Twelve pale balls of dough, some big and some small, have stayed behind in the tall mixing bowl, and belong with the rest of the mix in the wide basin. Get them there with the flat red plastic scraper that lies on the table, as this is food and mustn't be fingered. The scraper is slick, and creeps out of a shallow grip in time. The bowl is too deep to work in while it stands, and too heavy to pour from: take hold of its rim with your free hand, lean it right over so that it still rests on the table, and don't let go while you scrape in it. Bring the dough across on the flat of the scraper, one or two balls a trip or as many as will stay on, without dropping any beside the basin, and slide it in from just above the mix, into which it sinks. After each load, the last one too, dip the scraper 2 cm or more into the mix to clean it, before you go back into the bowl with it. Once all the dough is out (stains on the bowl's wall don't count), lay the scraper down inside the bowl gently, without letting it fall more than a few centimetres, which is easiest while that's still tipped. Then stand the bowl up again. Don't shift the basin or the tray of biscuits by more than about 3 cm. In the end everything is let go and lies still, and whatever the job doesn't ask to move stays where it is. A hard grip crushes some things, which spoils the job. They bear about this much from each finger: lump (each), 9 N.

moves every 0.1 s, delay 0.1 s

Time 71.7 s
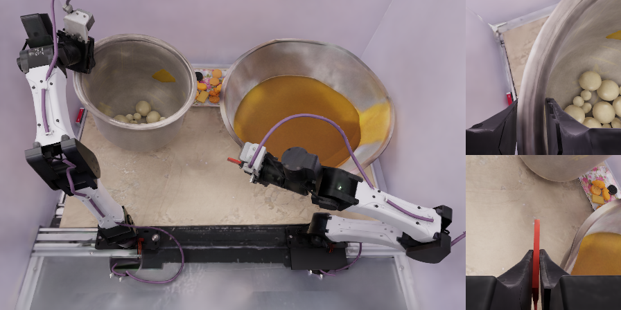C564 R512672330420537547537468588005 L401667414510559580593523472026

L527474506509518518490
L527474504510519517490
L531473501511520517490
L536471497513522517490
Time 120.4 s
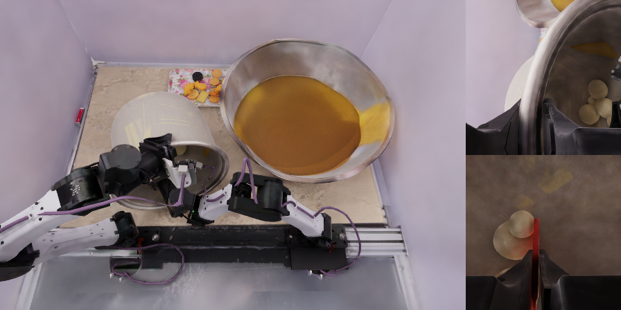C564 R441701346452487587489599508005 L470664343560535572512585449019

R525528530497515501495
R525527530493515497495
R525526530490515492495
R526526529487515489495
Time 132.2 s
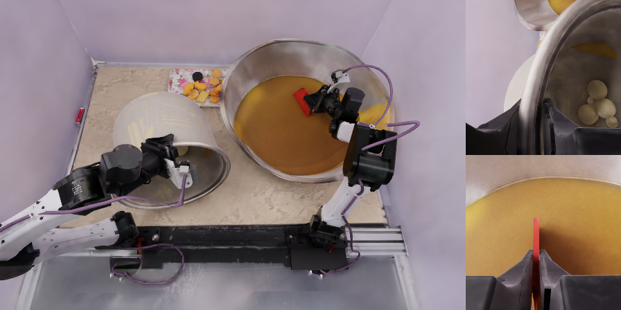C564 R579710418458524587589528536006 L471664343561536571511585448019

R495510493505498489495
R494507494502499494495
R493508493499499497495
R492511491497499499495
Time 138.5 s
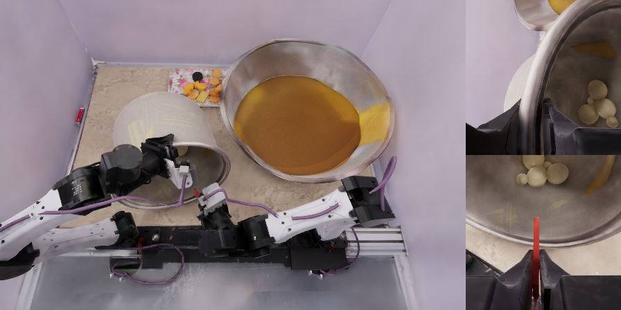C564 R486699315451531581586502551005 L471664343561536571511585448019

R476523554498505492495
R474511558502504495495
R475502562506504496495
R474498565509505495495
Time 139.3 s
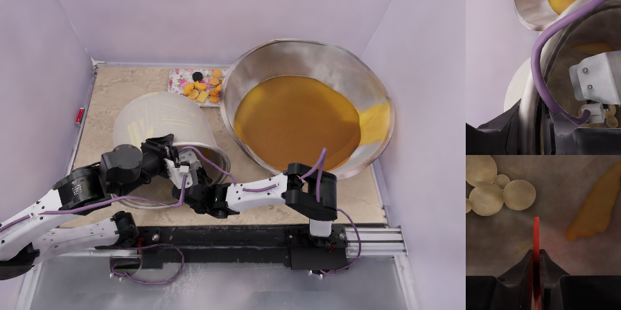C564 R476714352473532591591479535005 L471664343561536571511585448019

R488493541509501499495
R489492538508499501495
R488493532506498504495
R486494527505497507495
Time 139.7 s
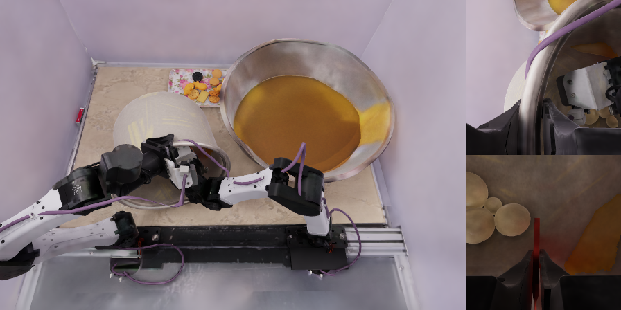C564 R473714361473525593591476533005 L472664343561536571511585448019

R488494519503497507495
R490494513502498505495
R493493510501498504495
R495493509500499503495
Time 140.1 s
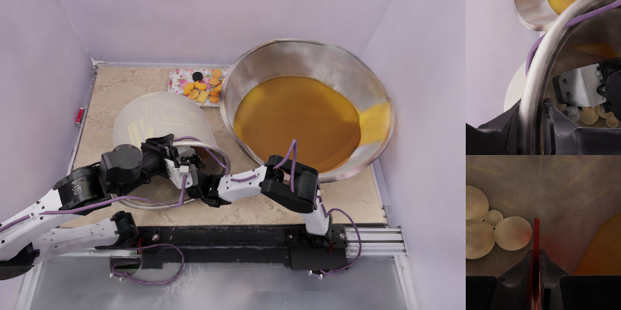C564 R472715363471522593591477534005 L472664343561536571511585448019

R495493508500499503495
R495494509500499503495
R495493507500499503495
R495494505
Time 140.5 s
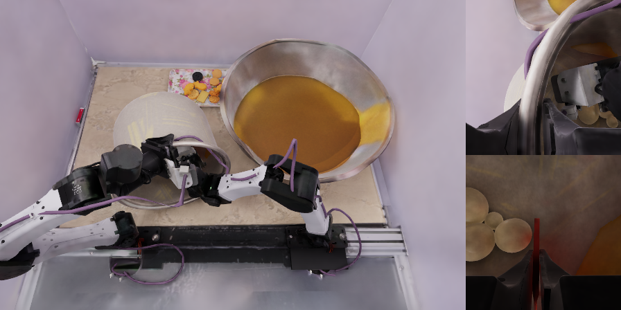C564 R471714365471522593591478534005 L472664343561536571511585448019

R496495503
R496496500
R498498499
hold
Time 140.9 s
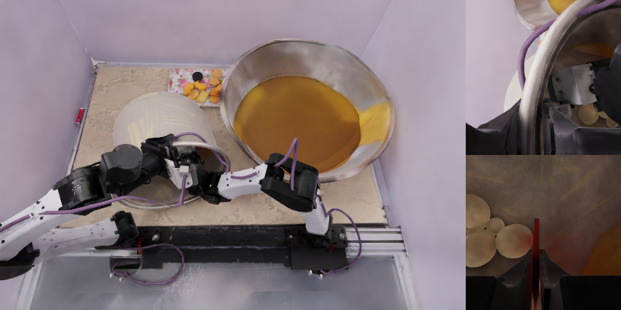C564 R470713366470522593592480535005 L472664343561536571511585448019

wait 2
R498502500499501505495
R496504501497501510495
R494507500496502514495
R494508499495502517495
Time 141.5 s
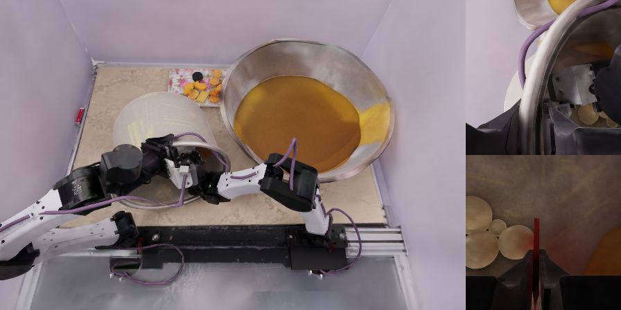C564 R469714366469521593593484535005 L472664343561536571511585448019

R494509497494504519495
R493509494493504521495
R492509491493504522495
R492509490493504522495
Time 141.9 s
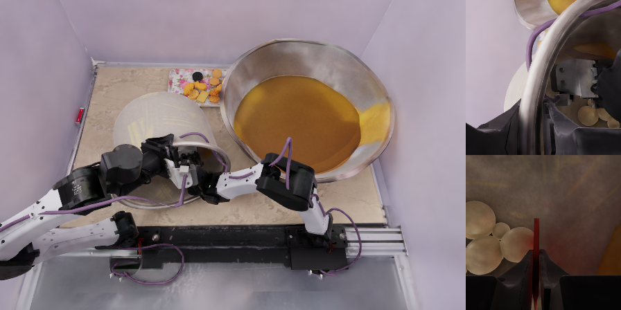C564 R469716366470521593595499530005 L472664343561536571511585448019

R492508490493504523495
R491507488493503523495
R490506487493502523495
R488506486493501524495
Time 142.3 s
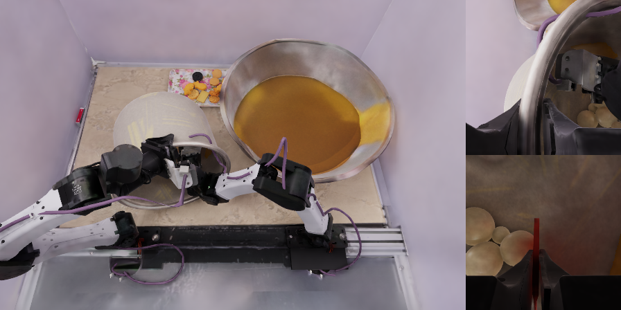C564 R467718366472520594595517525005 L472664343561536571511585448019

R487506485493501524495
R487508485492501524495
R486508485492500524495
R486507485492500524495
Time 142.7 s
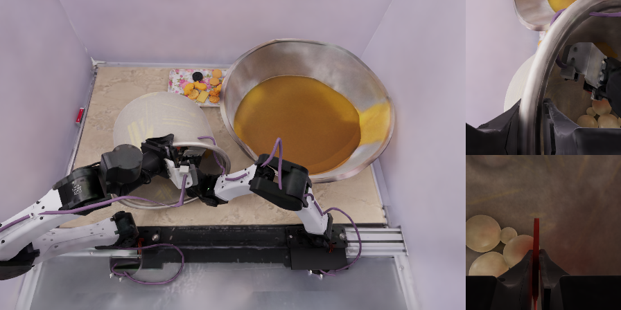C564 R465719365471519594591537521005 L472664343561536571511585448019

R485505485492500525495
R485503485492500525495
R484501485492500526495
R482499485493500526495
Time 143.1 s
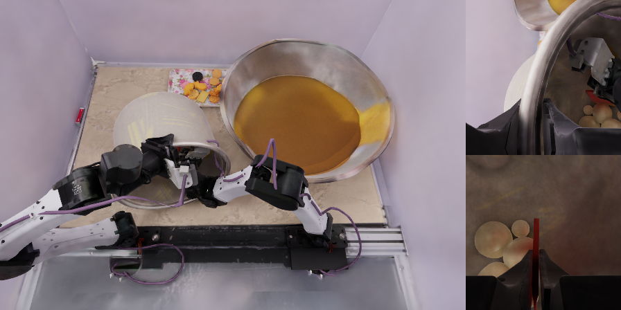C564 R463721365470519594584552516005 L472664343561536571511585448019

R481496485493499527495
R480494485493499528495
R478490486493498529495
R477488486493498530495
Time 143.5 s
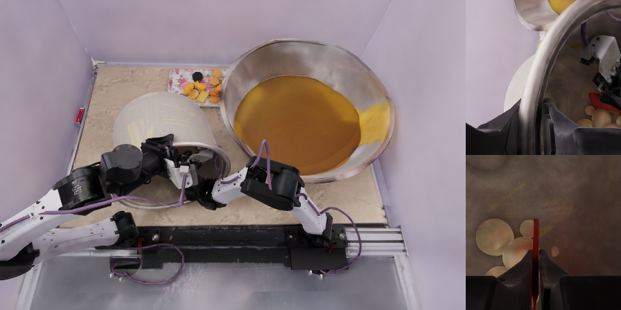C564 R461723364470518593572568510005 L472664343561536571511585448019

R476486486493498530495
R475484486493497531495
R474482486493497531495
R474480487494497532495
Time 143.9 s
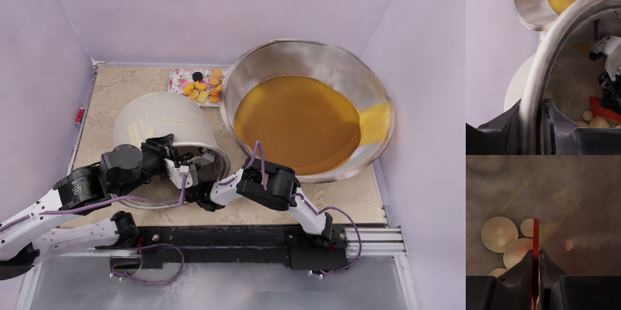C564 R458724363468517593558581505005 L472664343561536571511585448019

R474478488494497533495
R474476489495498533495
R475474490495498534495
R476474490495499534495
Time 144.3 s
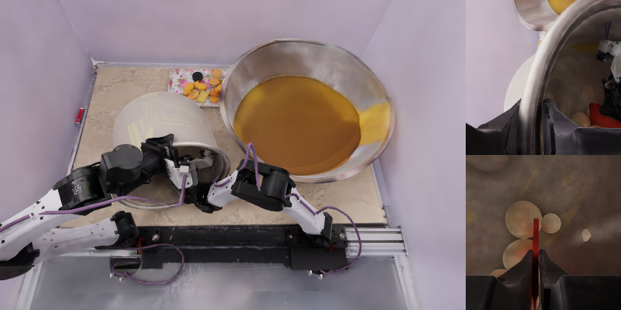C564 R454723363465514593539592500005 L472664343561536571511585448019

R478474490495499534495
R478474490496499534495
R477473489497499535495
R477471489498499536495
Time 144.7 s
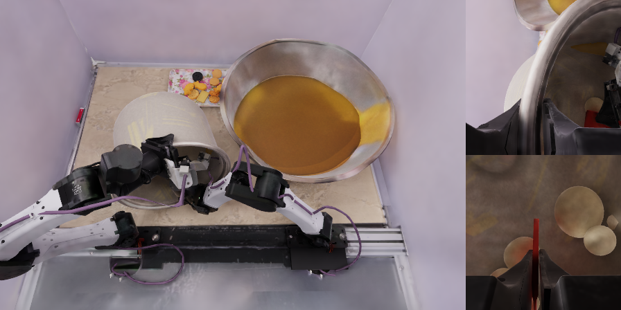C564 R449722363464510593519598497005 L472664343561536571511585448019

R477467489500498536495
R478463489502497536495
R478458489503498532495
R479455487502499527495
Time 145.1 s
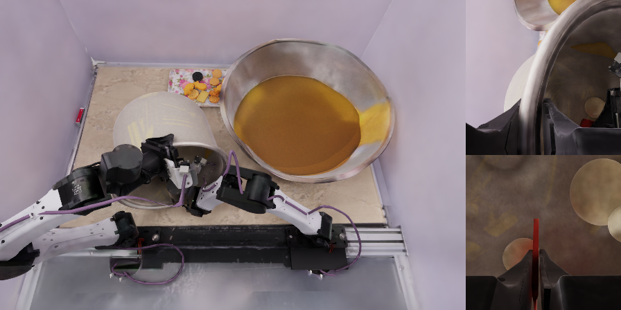C564 R443718363464498593490600498006 L471664343561536571511585448019

R484461485503498514495
R490468485503497503495
R494477485504495496495
R495478485504495493495
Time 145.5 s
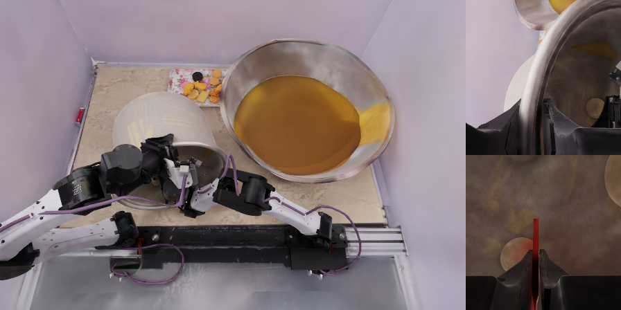C564 R440714362465494594484599501006 L471664343560536571511585448019

R495478485504495495495
R494479486503494497495
R494480486502494499495
R494480486501494499495
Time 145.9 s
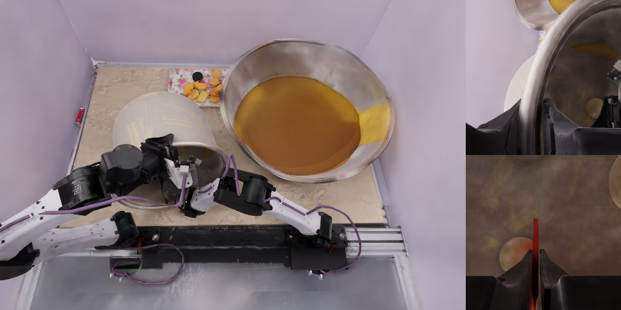C564 R440713362465494594488599502006 L471664343560536571511585448019

R494480486501494500495
R494481487501495501495
R494483488501495503495
R494488490501496503495
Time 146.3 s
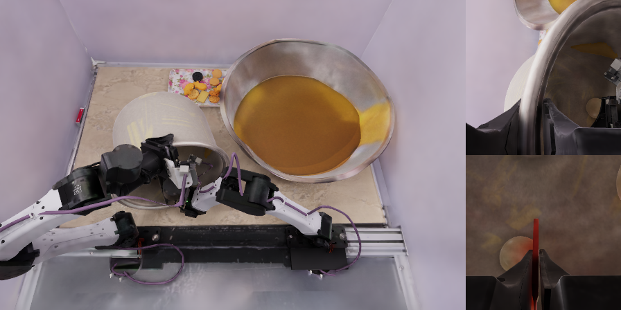C564 R440711361464495593492600502006 L471664343560536571511585448019

R495491491501496503495
R495493493501496503495
R495493494500497503495
R496494494500497503495
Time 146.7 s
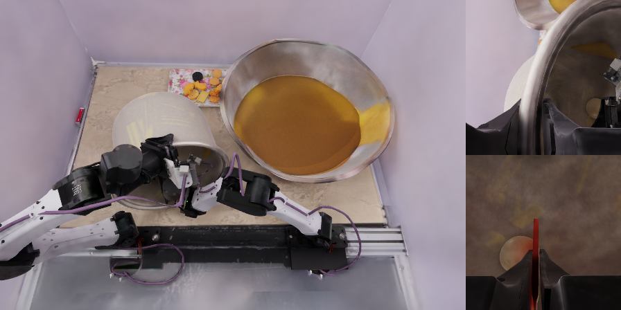C564 R440710360463494593491600503006 L471664343560536571511585448019

R496494494501497503495
R496494495501497503495
R496495495500497503495
R496495495500498502495
R497496496
R498497497
R498498498
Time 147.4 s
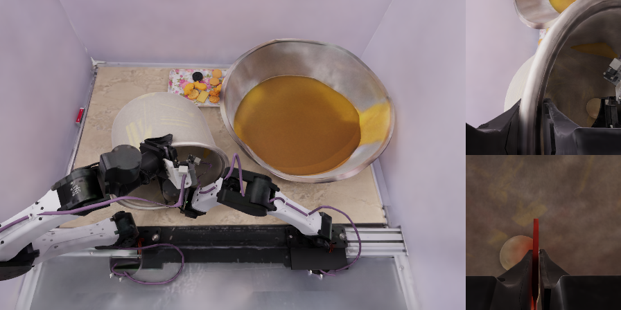C564 R440709359462494592491600503006 L471664342560536571511585448019

R498498499
R498498499
R498498499
R499498499
R499498499
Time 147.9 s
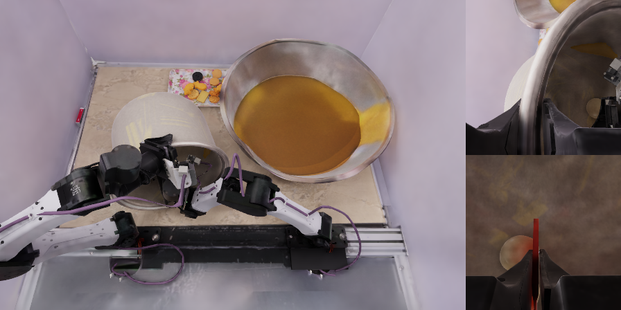C564 R440709359462494592490599502006 L471664342560536571511585448019

R499498499
R499498499
R499498500
R499498500
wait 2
R501499498499499501495
R502499497497499501495
R507500494493499502495
R511502491490499502495
R517505489489500498495
R522512492489502492495
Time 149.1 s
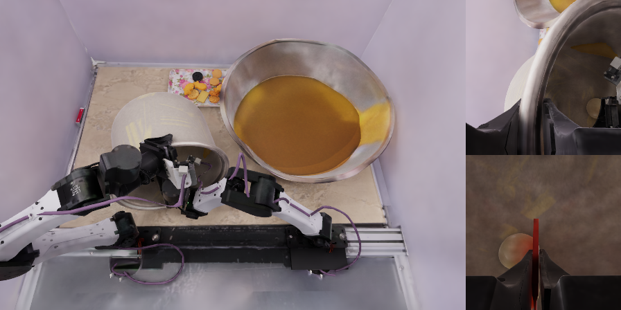C564 R440704355458497590484599496006 L471664343560536572511585448019

R526517497493504486495
R532523507497508480495
R532529517503511478495
R532532523508513477495
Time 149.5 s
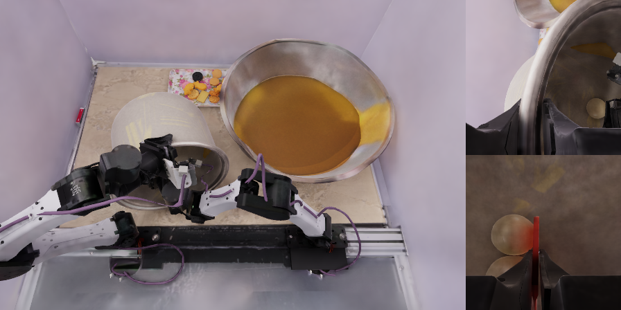C564 R441698346449502586487599490005 L471664343560536572511585448019

R529533528513515481495
R529533531515516486495
R527533533514517493495
R525539533512517499495
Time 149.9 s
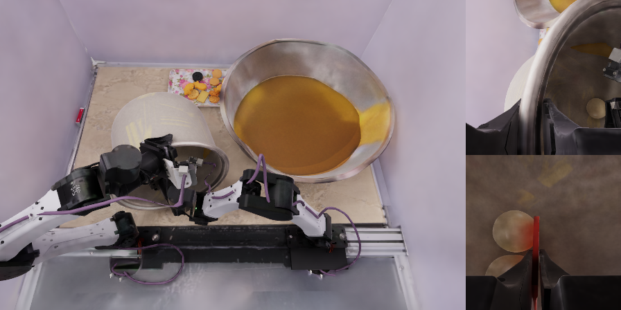C564 R442697345448494585493600503005 L471664343560536572511585448019

R524540533507516503495
R524538534502516504495
R523533535496516500495
R523530536492517496495
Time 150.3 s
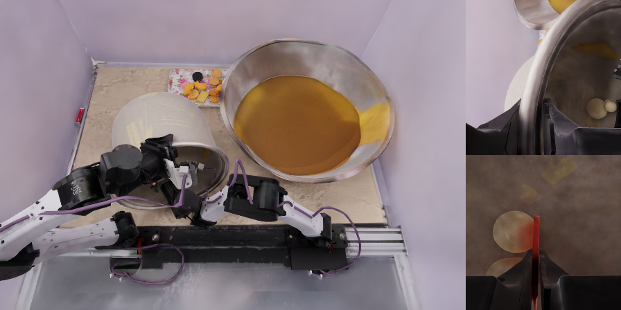C564 R442700344448484584485598509005 L471664343560536571510585448019

R523530535489517492495
R523530535487517488495
R524528535490517487495
R524530534492517487495
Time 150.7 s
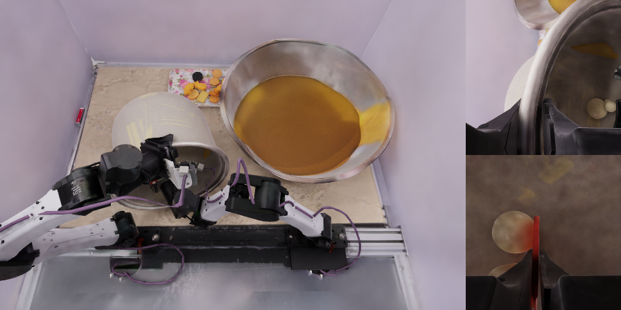C564 R442700345448488585483599503005 L471664343560536571510585448019

R524532533495516489495
R525533532496516490495
R525533532497516489495
R525533532497516489495
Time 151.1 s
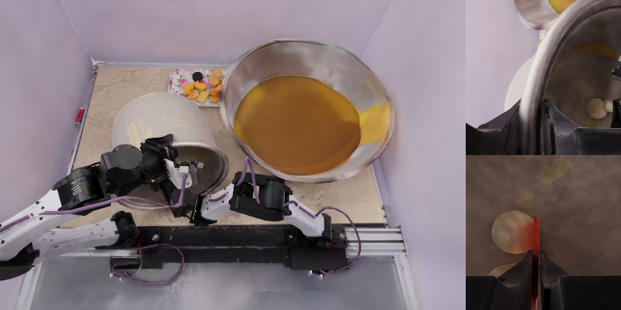C564 R442700345448492585485599500005 L471664343560536571510585448019

R524531531497516490495
R523526528498515492495
R520518526499514495495
R516514518499512497495
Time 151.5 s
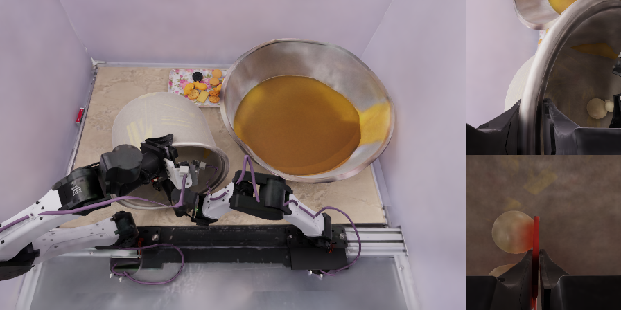C564 R445705350453496588491600499005 L471664343560536571510585448019

R511511510499509498495
R506510503499505498495
R503509500500503498495
R500507498
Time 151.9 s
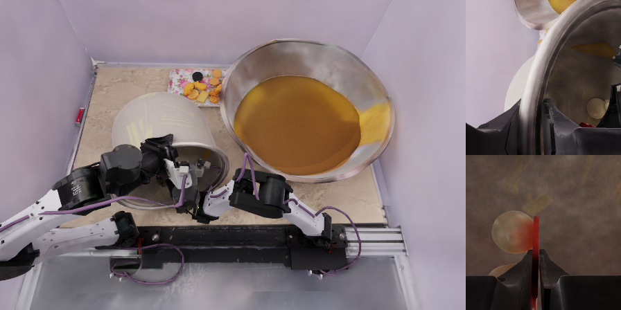C564 R448706353460497592492600499005 L471664343560536571510585448019

R499504498
R499500498
R498496498
R498495498
